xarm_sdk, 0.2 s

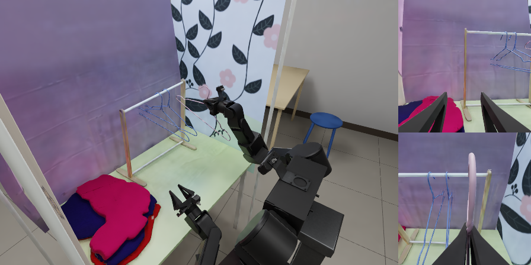R 650 -248 433, 100 -5 -4, -5 -100 2, 4. L 518 137 221, 90 -11 43, -12 -99 0, 44. Base. Camera 55 581 942, 50 -66 -56, -79 -61 0
right.set_servo_cartesian([650.1, -248.4, 433.5, 157.0, -87.6, 20.0])
right.set_gripper_position(32)
left.set_servo_cartesian([517.7, 137.2, 221.5, -0.4, -64.5, 173.7])
left.set_gripper_position(372)
base.move(0.0, 0.0, 0.0)

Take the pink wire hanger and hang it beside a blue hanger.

right.set_servo_cartesian([673.2, -250.9, 435.5, 174.0, -86.7, 4.6])
right.set_gripper_position(0)
left.set_servo_cartesian([517.6, 137.0, 221.3, -0.6, -64.4, 173.9])
left.set_gripper_position(379)
